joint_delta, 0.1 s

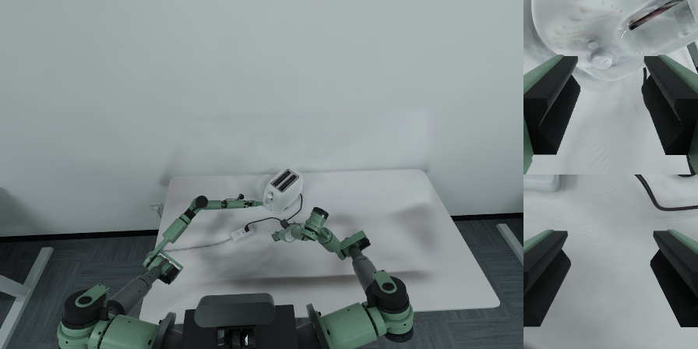R joints 148 -81 -108 -120 36 131 31, 426 -174 190, 49 16 -85, 46 -88 10, 48. L joints 35 99 -72 -44 -75 47 7, 642 -71 88, 23 -90 -38, -44 -45 78, 36. Camera -129 -35 1272, 64 -4 -77, -5 -100 2

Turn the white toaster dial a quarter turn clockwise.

R496498498498499495501502 L496500512524480481518501
